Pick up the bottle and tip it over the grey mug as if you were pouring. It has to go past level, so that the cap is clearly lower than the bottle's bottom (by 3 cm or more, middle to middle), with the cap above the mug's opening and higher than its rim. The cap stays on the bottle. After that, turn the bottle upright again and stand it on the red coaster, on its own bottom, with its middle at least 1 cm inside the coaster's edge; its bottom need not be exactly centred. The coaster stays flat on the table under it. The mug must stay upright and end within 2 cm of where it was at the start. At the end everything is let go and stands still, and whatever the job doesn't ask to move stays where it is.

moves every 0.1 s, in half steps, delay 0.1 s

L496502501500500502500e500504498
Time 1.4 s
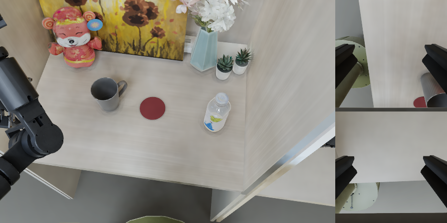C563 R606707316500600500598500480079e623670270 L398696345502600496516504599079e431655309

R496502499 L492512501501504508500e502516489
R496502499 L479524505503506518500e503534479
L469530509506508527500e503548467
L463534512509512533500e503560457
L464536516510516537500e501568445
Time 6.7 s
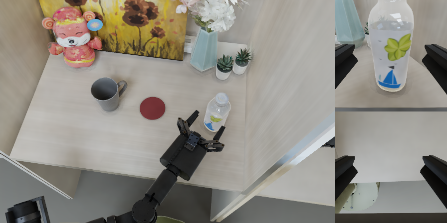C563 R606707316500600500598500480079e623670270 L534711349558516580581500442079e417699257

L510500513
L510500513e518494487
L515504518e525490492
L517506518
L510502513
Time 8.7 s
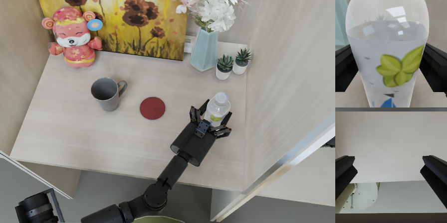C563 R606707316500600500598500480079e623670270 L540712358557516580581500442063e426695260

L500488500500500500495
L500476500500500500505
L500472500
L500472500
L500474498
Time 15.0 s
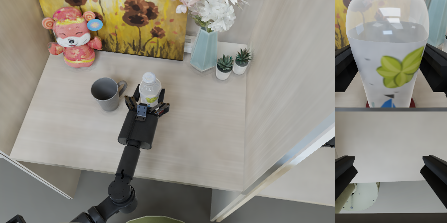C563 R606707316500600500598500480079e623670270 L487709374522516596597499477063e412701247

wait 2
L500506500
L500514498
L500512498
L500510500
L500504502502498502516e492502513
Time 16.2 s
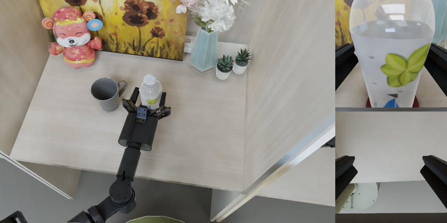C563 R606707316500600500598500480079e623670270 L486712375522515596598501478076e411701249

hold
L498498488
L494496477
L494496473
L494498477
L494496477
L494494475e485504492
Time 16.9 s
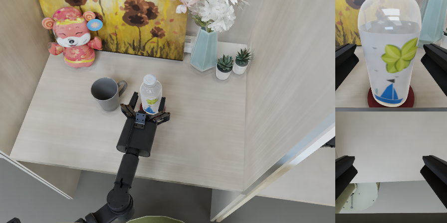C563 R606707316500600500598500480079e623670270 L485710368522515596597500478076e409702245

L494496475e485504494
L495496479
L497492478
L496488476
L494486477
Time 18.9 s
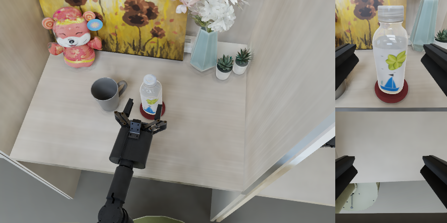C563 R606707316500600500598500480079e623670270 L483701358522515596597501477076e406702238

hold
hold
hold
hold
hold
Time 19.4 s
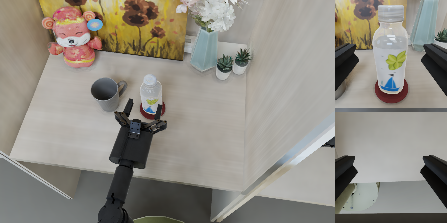C563 R606707316500600500598500480079e623670270 L483701358522515596597501477076e406702238

done
